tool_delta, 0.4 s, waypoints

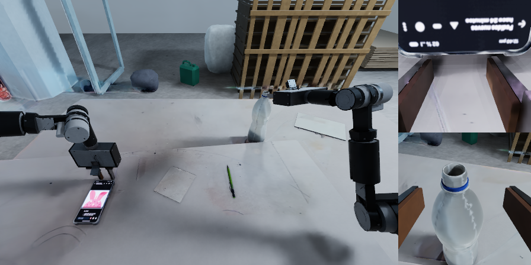R 310 359 679, -22 42 88, 97 0 24, 56. L -361 607 465, 0 100 -1, -100 0 0, 38. Base. Head 0 39. Camera 621, 0 63 77, 100 0 0

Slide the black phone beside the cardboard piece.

R500500500500500500499 L518496500500499506499 B500500500 E500499
